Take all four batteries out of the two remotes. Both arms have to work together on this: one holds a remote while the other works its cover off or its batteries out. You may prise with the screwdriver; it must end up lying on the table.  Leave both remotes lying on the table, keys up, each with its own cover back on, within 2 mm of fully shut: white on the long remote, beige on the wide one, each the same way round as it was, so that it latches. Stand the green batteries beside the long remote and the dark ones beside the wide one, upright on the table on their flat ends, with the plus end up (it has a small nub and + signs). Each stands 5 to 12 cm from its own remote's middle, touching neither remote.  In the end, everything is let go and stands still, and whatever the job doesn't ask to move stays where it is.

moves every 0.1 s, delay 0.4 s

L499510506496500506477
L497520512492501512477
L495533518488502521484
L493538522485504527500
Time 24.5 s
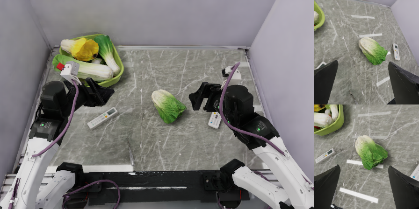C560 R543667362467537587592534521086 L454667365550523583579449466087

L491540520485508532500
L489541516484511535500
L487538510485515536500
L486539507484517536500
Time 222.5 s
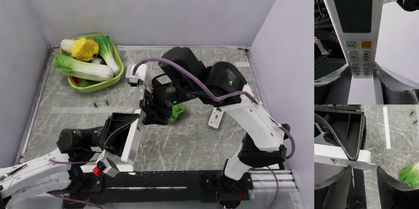C560 R490639325423563502508507599047 L490638317586450487549587493035

R494499497
R493499494
R493500493
R493500492
R492500490
R492500488
R491500487
R491500487
R490499486
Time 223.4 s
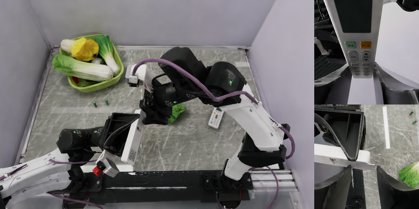C560 R490639325423564502508507599046 L491638317586450487549587493035

R490499487498499503500 L499499502
R489499486498499503500 L499499502
R489499485498499503500 L499499502
R489498487498498503500
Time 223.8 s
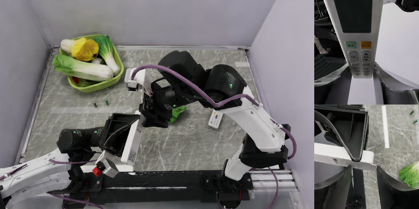C560 R490639323423564503508505600046 L491638317586451486549587493035

R489498488498498503500
R489498489497497503500 L500499502
R489499489497497503500 L500499502
R489498489497497503500 L500499502
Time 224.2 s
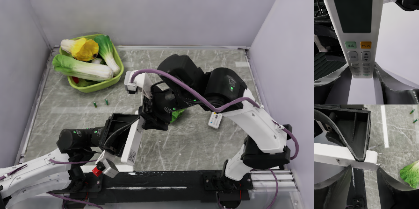C560 R490640322424564504509504599046 L491638317586451485549587493035

R489498489497497503500 L500499503
R490499490497497502500 L500499503
R490499491498497502500 L500500502
R490499492498497502500 L500500502
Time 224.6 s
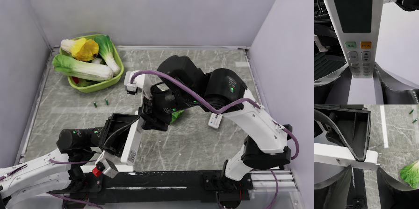C560 R490640322423564505510504599046 L491638317586451485549587493035

R490499492498497502500
R490499492498497502500 L500500503
R490499492498497502500 L500500502
R490499492498497502500
R490499492498497502500
R490499492498497502500 L500500503
R490499492498497502500 L500500503
R491499492498497502500 L500500502
R491499492498497502500
R489500492498497502506
R487501492498497502506 L500500502
R487502491498497502500 L500500502
R486502490497497502500
R487502490497497502500
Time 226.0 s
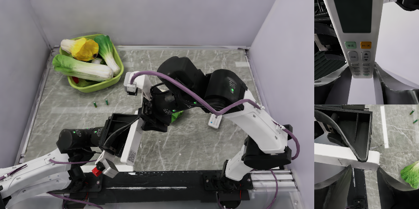C560 R490639321423564505510505599047 L491638317586451485549587493035

R487502491497497502500
R487503491497496501500
R487503491497496501500 L501501501
R487503491496496501500 L501502501
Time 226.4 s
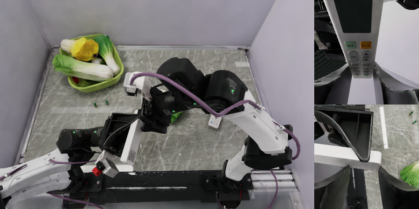C560 R490639321423563505510504599051 L490638317585450486550587493035

R487503491496496501500 L501502501
R487503491497496501500
R487503491497496501500 L501502501
R487503491496496501500 L501502501
R487503491496496501500 L501502501
R487503491497496501500
R487503491497496501500
R487503491496496501500 L501502501
R490502493496496501500 L501502501
R493500494497496501500
R496499496496496501500
R498497497496496501500
R500496499496496501500
R502496501497496501500 L501502500
R504496503497496501500 L502502499
R506495504498496501500 L502502497
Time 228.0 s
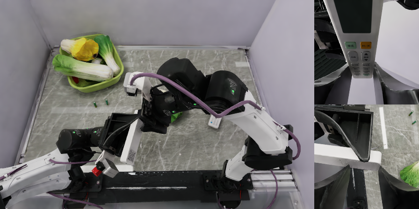C560 R490639321423563506510504599051 L490638317585450486550586493035

R508494503498497501500 L502502496
R510492500499497501500 L501502496
R511491500 L501502496
R513490500 L501502496
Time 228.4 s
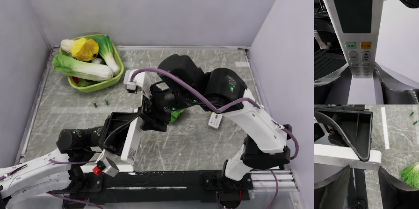C560 R490639322423563504509506599052 L490637318585449488551586493035

R516490501 L501502495501502501490
R517491501 L501502495
R516493501 L500501496
R514494500 L500501497
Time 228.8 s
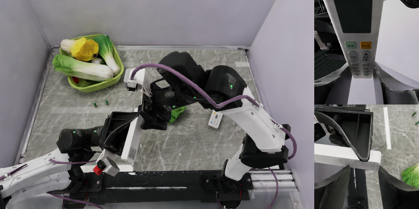C560 R489638322422563501508508599052 L490637318585449489550586493035

R512496500 L500500498
R512495501
R512495501
R511495501
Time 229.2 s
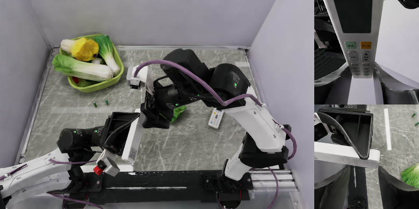C560 R491637322422562500507508599052 L491638318586450488549587492035

R510496501
R507498499
R505499499
R503499499
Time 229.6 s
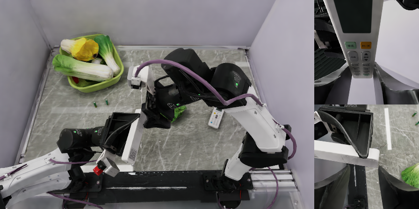C560 R492637322422562500507508599052 L491638318586450488549587492035

R502498499
R501498500
R501497500
R501497500
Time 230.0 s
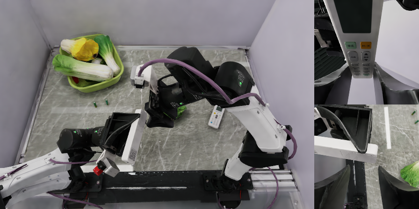C560 R493636322423563500506507600052 L491638318586450487549587492035

R501498499
R500498499
R500498499
hold
hold
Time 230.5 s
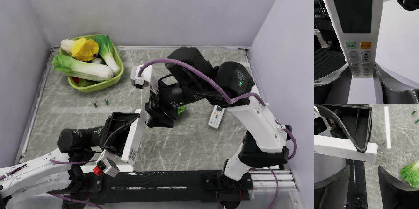C560 R494636322423563500506508600052 L491638318586450487549587493035

R498501501
hold
R511494496 L493506507
R523487491499501500500 L486511513
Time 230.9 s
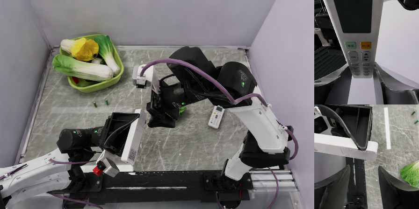C560 R494636322422563500506507600052 L491638317586450487550586493035

R525498511496510495500 L490519534492496505490
R523512532493520491500 L498525552483492510490
R517536555489528485500 L506529564474490514490
R511552566486531481500 L509532572469487515490
R511561571485532480527 L505534577465484515490
R513562573485533481527 L500539581463481515490
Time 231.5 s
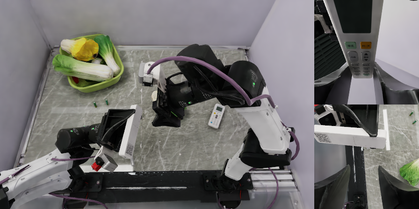C560 R498632323421561503509507599052 L487640324586450493550587495035

R520561571485533483520 L490546580462478514490
R525556569487533486500 L484551578461476514490
R532556565487533487500 L476556573461475513490
R536557562487532487500 L470557568461475513490
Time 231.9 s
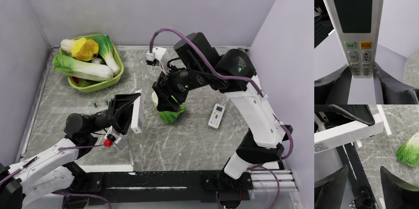C560 R503644342434573516539515591068 L490650345592465516538590478035

R542559558487532487500 L462558560462474512490
R546559554486532487500 L457558554462474511490
R553560547486532488500 L452559543463475511490
R557560543486532488500 L449559537463475510490
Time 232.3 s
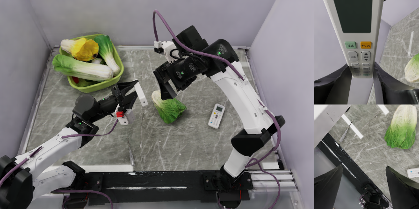C560 R512660361451584524568519571078 L486664367588488545534584457035

R561561535485532488500 L451559525463476511490
R563560530485532488500 L454559515462478511490
R566561522484531489500 L460558502461480512490
R569561515483531489500 L462557493461481512490
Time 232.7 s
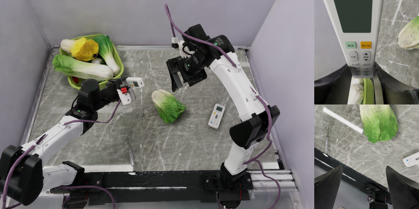C560 R530678378470592525590519539078 L471684385571522567538568438035

R570559507483531490500 L463554483460482513490
R569558501482531490500 L462551476460482514490
R563553494483528491500 L460545469460482516490
R558549490483525491500 L459540464461483517490
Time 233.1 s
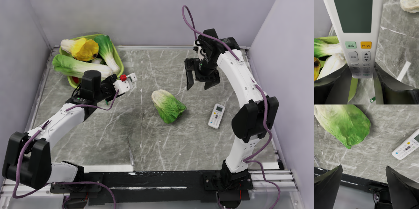C560 R547692386483596521598515511078 L460699390554550568544553427035

R548542486485521493500 L458532457460484518490
R541537483486518493500 L457526452460484519490
R527527484488512495500 L457519449461485520490
R516518487490507495500 L457514446461486521490
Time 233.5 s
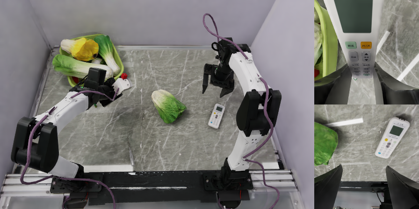C560 R567706388493599511598509480078 L451714386534578552549532419035

R508513490492504496500 L463520449465488518490
R506511489492502496500 L468526455470490516490
R505510489492502497500 L477533465479492510490
R505510488492502497500 L485536474486494506490
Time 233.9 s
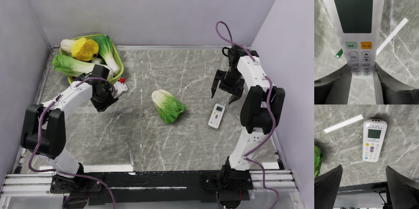C560 R579714386498600504593504462078 L439723375509597521555513418035

R504509488492501497500 L490533480491495503490
R503507489493501498500 L493529487494496501490
R501503491495500499500 L496517492497496500490
R500500495 L496509493497496500490
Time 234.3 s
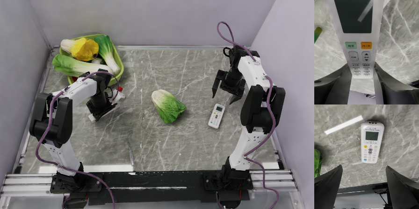C560 R579715386499600504592502461078 L434731367497600501558503419035

R500499497 L496504492497496500490
L496502490496496500490
L495502489495496500490
L495502488495496500490
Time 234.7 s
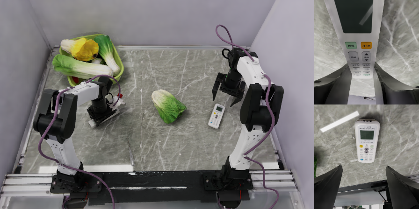C560 R580717384501600498592498460078 L432739365495600498559501419035

L496502488495496500490
L497502489495498500490
L499501491496499500490
L499500494
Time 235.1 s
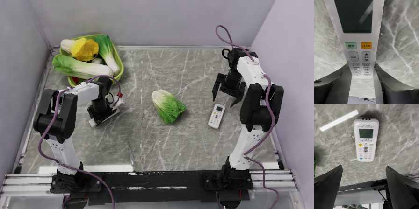C560 R580717383501600497592498460078 L432739366495600499560502420035

L500500496
L500500498
hold
hold
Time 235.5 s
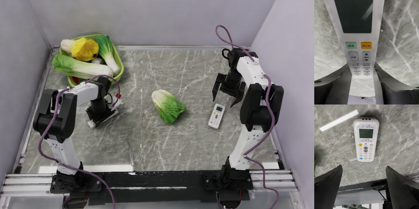C560 R580717383501600497592498460078 L431739364495600497562501421035

hold
hold
hold
hold
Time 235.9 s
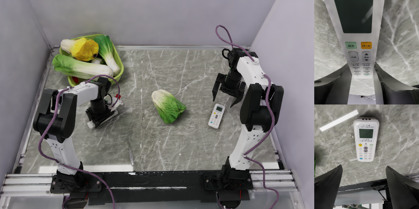C560 R580717383501600497592498460078 L431739363495600495562500421035

hold
hold
L500500501501500500520
L500500501501500500520
L500500501501500500519
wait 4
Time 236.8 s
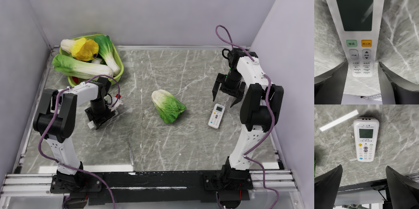C560 R580717383501600497592498460078 L431739363495600495562499421053

L501490502
L501481503
L501466503
L501452506
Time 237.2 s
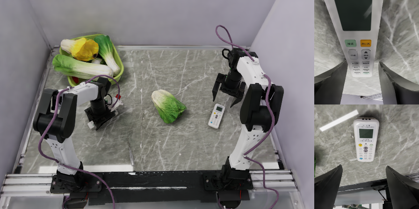C560 R580717383501600497592498460078 L431740363495600495562499421054

L502442507503500499500
L501440503
L500456498
L499473495
L499485495
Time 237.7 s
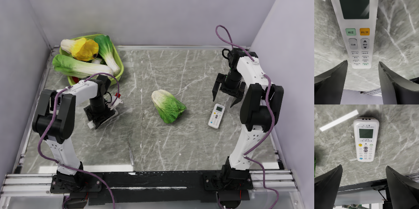C560 R580717383501600497592498460078 L431732364495600495562499421054

L500489499
L501489502
L501490503
L501490504
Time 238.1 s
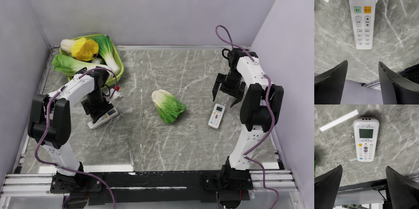C560 R580717383501600497592498460078 L431724363495600495562499421054

L501492504
L501494503
L501497502
hold
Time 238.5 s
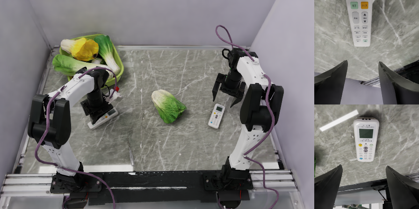C560 R580717383501600497592498460078 L431723363494600493562498421054

hold
hold
R497512494501501500500
R493524487
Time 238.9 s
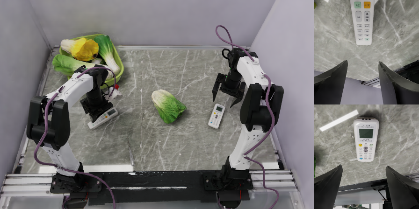C560 R580717383501600497592498460078 L431721364495600495562499421054

R491535479
R490533482503503500500
R489527491507503500500
R491515502509503499500
R492513506508502500500
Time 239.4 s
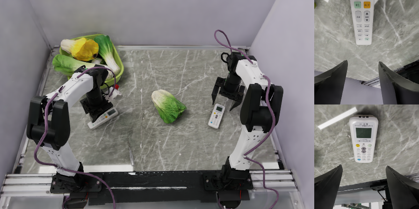C560 R580722379501600493592496461078 L431721364495600495562499421054

R493512507507502500500
R493514503506502500500
R493514501505502500500
R494510502505501500500
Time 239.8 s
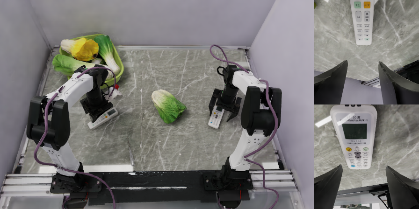C560 R578731372501600492591496460078 L431720364495600495562499421054

R495507506505501500500
R495506507505501500500
R495507506504501500500
R495509504503501500500
